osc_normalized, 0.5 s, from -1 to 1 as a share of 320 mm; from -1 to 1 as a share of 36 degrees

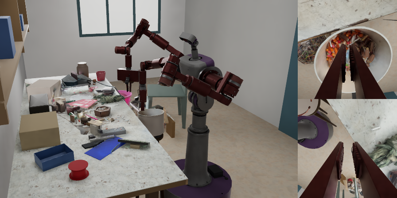R 407 -281 120, 1 0 -100, 82 -57 1, 13. L 383 -37 62, 1 1 -100, -28 -96 -1, 5. Camera 962 1676 790, -32 -88 -34, -94 34 0

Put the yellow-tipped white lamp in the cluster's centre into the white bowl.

[0.000, 0.000, 0.000, 0.000, 0.000, 0.000, 0.71, -0.204, -0.043, -0.207, -0.002, -0.004, -0.318, 0.97]
